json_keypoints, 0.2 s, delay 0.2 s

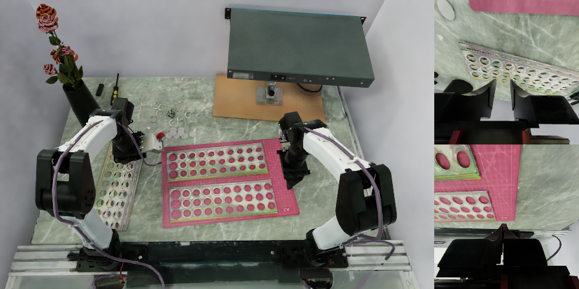R 210 -248 75, -2 0 -100, 6 -100 0, 0. L 321 296 62, 11 -8 -99, -99 -13 -10, 33. Camera -170 6 949, 52 -2 -85, -2 -100 1
{"right": {"points": [212.6, -247.7, 195.4, 209.8, -237.6, 75.4, 210.9, -257.6, 75.4]}, "left": {"points": [307.7, 306.1, 181.3, 295.0, 292.8, 59.8, 347.3, 300.0, 65.1]}}

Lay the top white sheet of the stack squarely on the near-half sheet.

{"right": {"points": [198.5, -267.1, 204.7, 195.7, -257.9, 84.7, 197.4, -277.8, 84.8]}, "left": {"points": [270.6, 322.4, 169.7, 247.3, 320.8, 49.6, 295.4, 319.1, 49.9]}}
